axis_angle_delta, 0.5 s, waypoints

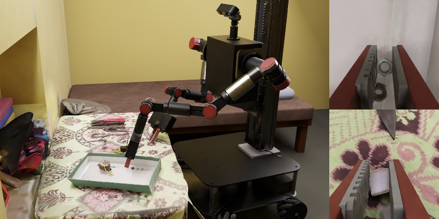R 431 -54 21, 60 25 -76, 38 -92 0, 13. L 628 180 27, 28 -14 -95, -42 -91 1, 11. Camera 992 1675 855, -32 -88 -34, -94 34 0

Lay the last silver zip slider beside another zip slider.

right position: 0.0 0.1 -0.3; rotation: 0.80 0.53 -0.26 0.2; gripper: 2.5
left position: 0.1 0.0 -0.8; rotation: 0.71 -0.10 -0.70 0.7; gripper: 2.2
